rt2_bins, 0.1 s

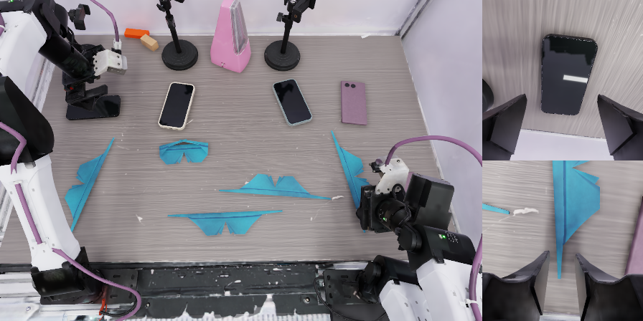R 164 -321 38, 55 6 -83, 13 -99 1, 31. L 475 379 68, 7 -22 -97, -98 -21 -2, 86. Camera 15 -13 709, 38 -1 -92, 0 -100 1

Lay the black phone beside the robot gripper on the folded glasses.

0 128 128 128 127 128 128 159 128 130 127 131 127 127 0
